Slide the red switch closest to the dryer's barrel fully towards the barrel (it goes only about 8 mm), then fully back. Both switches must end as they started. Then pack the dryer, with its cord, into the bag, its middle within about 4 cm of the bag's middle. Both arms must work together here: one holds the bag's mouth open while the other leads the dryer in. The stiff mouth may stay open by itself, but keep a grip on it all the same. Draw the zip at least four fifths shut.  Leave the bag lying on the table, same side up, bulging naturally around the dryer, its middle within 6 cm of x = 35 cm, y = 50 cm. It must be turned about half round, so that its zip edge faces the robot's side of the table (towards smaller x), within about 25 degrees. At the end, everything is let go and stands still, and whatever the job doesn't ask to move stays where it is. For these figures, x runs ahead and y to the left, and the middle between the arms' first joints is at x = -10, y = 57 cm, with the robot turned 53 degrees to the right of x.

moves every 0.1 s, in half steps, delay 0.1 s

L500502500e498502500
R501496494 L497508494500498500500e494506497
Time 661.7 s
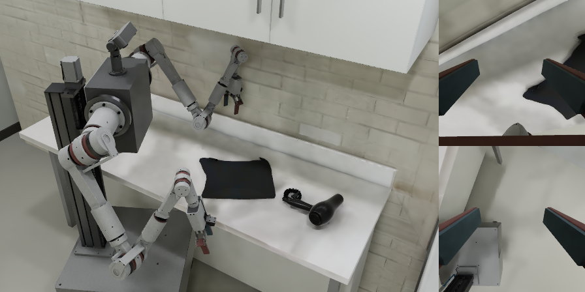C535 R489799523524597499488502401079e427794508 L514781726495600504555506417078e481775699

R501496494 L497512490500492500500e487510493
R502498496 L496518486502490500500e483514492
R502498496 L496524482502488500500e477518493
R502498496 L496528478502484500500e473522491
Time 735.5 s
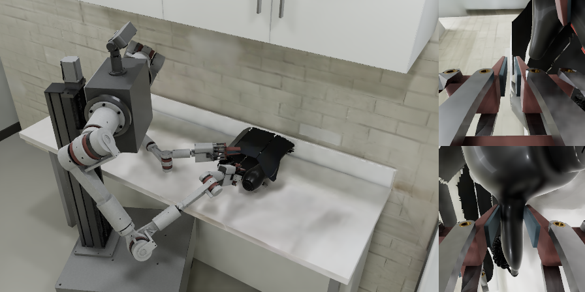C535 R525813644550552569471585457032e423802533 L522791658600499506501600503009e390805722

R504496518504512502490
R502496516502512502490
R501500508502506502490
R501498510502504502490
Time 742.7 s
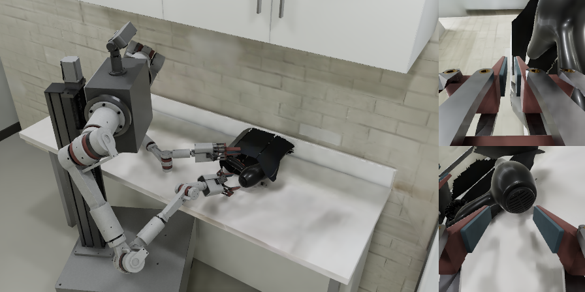C535 R518812629569539561542548423057e419797504 L522791657600499506501600503009e390805722

R506506497484490484500
R506506497486490485500
R506506497486492487500
R506504497486492487500e502498498
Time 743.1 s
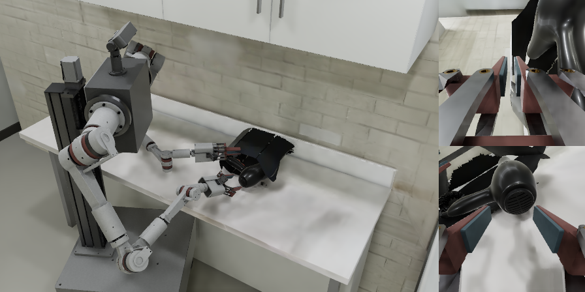C535 R519813629569538562552534422057e422795502 L522791657600499506501600503009e390805722

R506502499489492489500e498500498
R504504498491494491500
R504502498491494491500
R504504498491494491500
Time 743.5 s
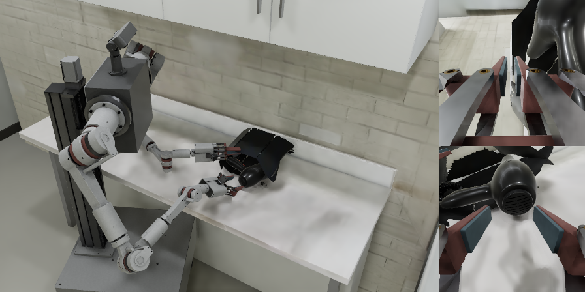C535 R520814629568537563559524423057e423794501 L522791657600499506501600503009e390805722

R504502500491494491500e496502500
R504504500491494491500e494504503
R506502499493494493500
R504502498496496496500
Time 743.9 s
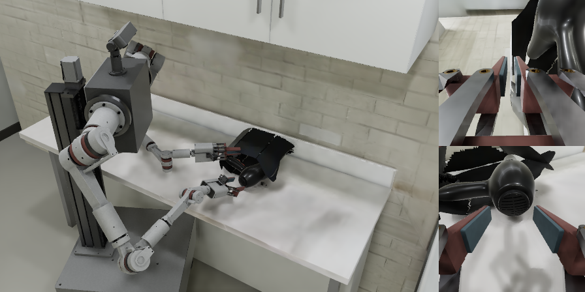C535 R520815629567537564564514425057e423793500 L522791657600499506501600503009e390805722

R502502498495496494500e492504503
R502504498491494491500e490506503
R504504500491496493500
R504502500493494491500
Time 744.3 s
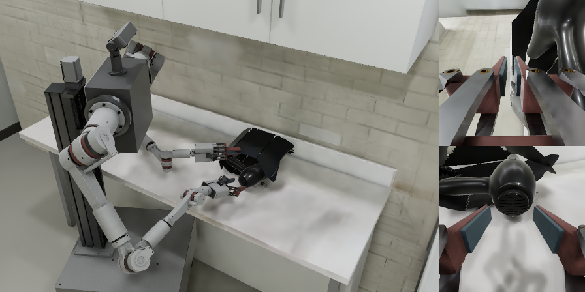C535 R521815628567537564567506426057e424793499 L522791657600499506501600503009e390805722

R504502500493494491500
R504502498494498497500
Re489508507
Re487508508
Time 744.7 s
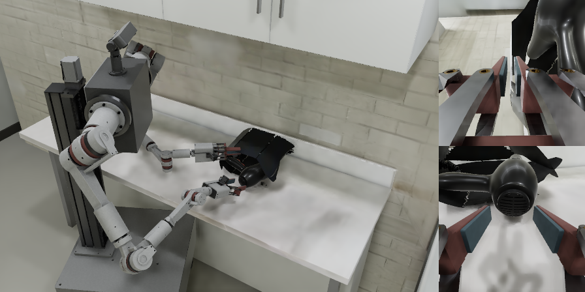C535 R522815628567536565570500428057e425792499 L522791657600499506501600503009e390805722

hold
hold
hold
hold
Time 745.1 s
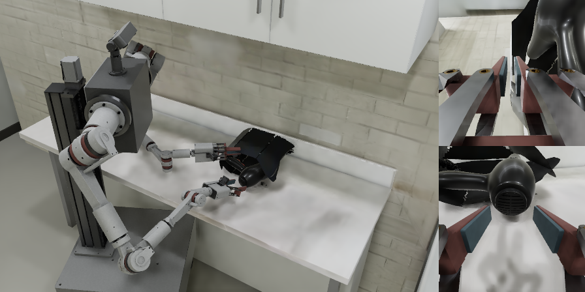C535 R522815627567536564569500428057e425793499 L522791657600499506501600503009e390805722

hold
R507504509500496500500
R516506516
R520506518500496498500e518500514
R512502513
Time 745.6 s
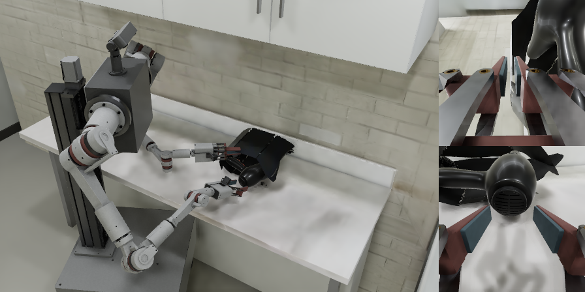C535 R525817630566537566571500429057e427792500 L522791657600499506501600503009e390805722

R514502513 L500500500
R516502518500498500500 L500500500
R514502517
R516498516500498500500e501510524
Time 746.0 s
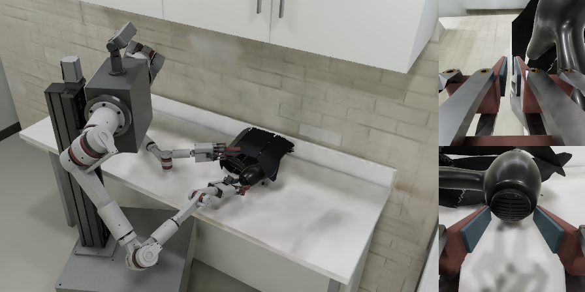C535 R527818633565537567572500430058e430792503 L522791658600499507501600503009e390805722

R518494518e503510528 L500500500498500500500
R512494515502498502500 L500500498
R512494515 L500504500
R518492516500498500500e508504521 L500508500498500502500
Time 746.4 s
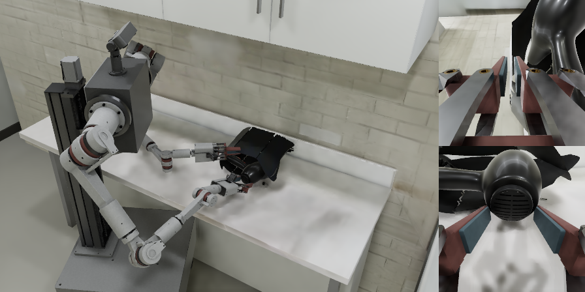C535 R530817636563537568573501432058e433793506 L522791658600499507501600503009e390805722

R514494515e501508522 L500506500
R512494515502498500500 L500508500
R516492518 L500510498
R514496515500498500500 L500508500498500500500
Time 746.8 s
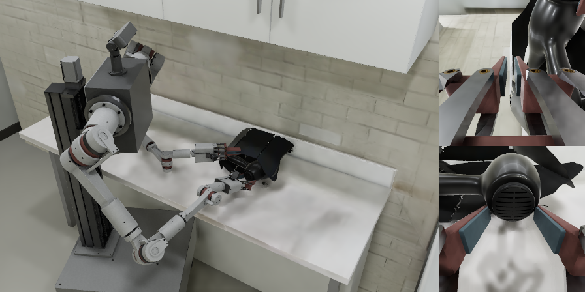C535 R534815639563537569574500433059e435793510 L522793658600500507500600501009e390805722

R512494515500496500500 L500508500
R516494518498496500500e511502523 L500510500
R514496515e497510527 L500508500
R514494515502496500500 L500506500
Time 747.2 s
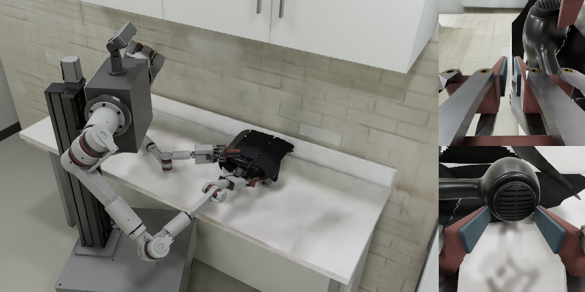C535 R537814642561537570575499434059e439792512 L522795658600500507500600501009e390805723

R514496517 L500506500
R514496513500496500500e508502517 L500506498
R512496515e504504520 L500502498
R514496515500496500500
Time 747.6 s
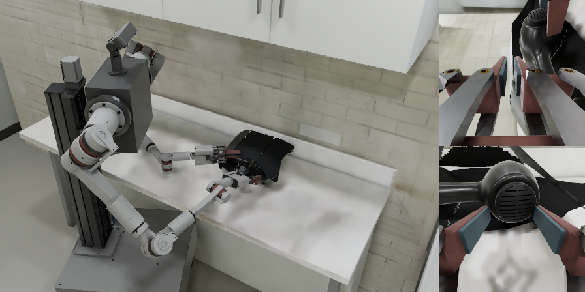C535 R540814645559537572577500437059e442791515 L522796658600500507500600501009e391805723

R512496513
R509498509500496500500e498506518
R507496511e493510523
R507498511
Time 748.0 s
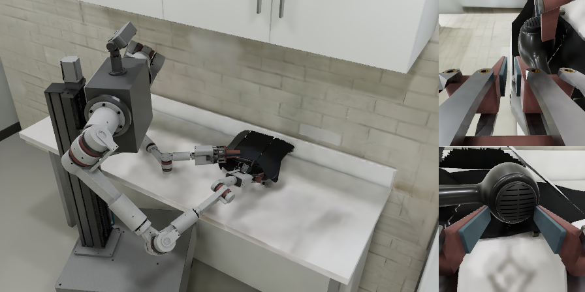C535 R543813647557536574579499439059e444790517 L522796658600500507500600501009e391805723

R507498509500498500500
R507498509
R505498507500496500500e494508519
R503498508e488512521
